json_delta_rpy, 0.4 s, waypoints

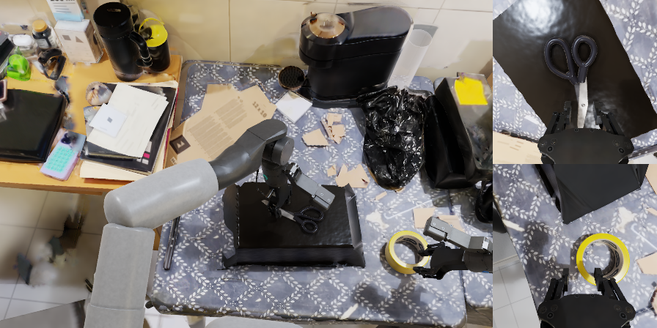R 371 -405 106, 17 47 -87, 94 -35 0, 39. L 468 -52 139, -9 -18 -98, -89 46 0, 34. Camera -2 19 1200, 48 3 -87, 9 -100 2

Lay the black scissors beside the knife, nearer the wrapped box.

{"right": {"position": {"x": -2.4, "y": -6.8, "z": 19.3}, "rotation": {"roll": 0.0, "pitch": -0.1, "yaw": 0.0}, "grip": 0.55}, "left": {"position": {"x": -0.3, "y": -0.6, "z": -3.8}, "rotation": {"roll": 0.2, "pitch": 0.0, "yaw": -0.1}, "grip": 0.46}}
